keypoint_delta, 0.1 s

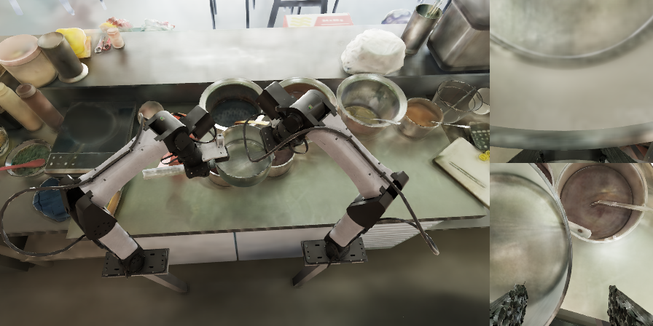R 87 665 451, -13 93 33, 95 2 31, 56. L -126 744 402, 22 97 5, 32 -3 -95, 23. Camera 959, 0 87 50, 100 0 0

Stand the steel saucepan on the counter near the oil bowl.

R490541522502498503493499501 L500500500492501522507499478
